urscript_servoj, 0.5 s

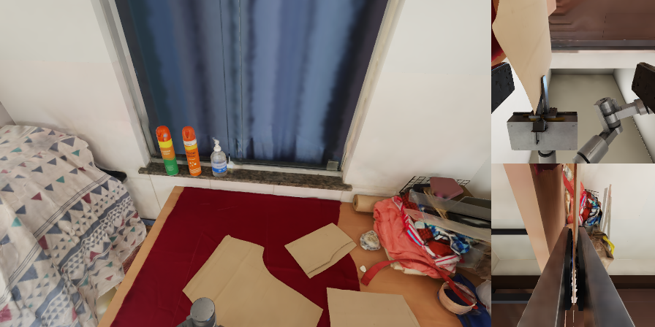R joints 63 -94 -143 -52 -114 100 48, 32 -308 40, 87 -49 0, 0 0 100, 1. L joints -89 -100 145 -74 -89 56 9, 161 -180 113, -37 -93 0, 0 0 100, 94. Torso joints 400. Base. Camera 55 -2 829, 79 0 -61, 0 -100 -1
servoj([1.1024, -1.6337, -2.4895, -0.9031, -1.9887, 1.7484, 0.8408]) # right
rq_move(251) # right
servoj([-1.5606, -1.7441, 2.5345, -1.3000, -1.5515, 0.9687, 0.1627]) # left
rq_move(0) # left
set_torso([0.400])
set_base([0.000, 0.000, 0.0000])

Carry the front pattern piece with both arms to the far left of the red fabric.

servoj([0.9525, -1.5565, -2.4737, -1.2460, -2.0871, 1.6766, 0.6639]) # right
rq_move(255) # right
set_base([0.000, 0.000, -0.0001])
